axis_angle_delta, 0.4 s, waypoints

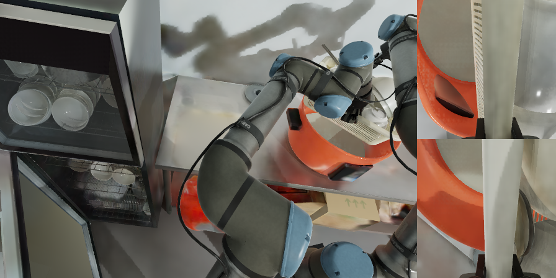R 632 -653 344, 19 33 -92, -60 78 16, 21. L 407 -499 348, -3 -56 -83, 54 -70 46, 22. Camera 5 184 932, 54 -21 -82, -21 -97 11

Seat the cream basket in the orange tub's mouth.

right position: -0.4 -1.8 0.0; rotation: -0.08 -0.52 -0.85 0.1; gripper: 0.0
left position: -0.1 -1.4 0.0; rotation: -0.05 0.12 -0.99 0.4; gripper: 0.0
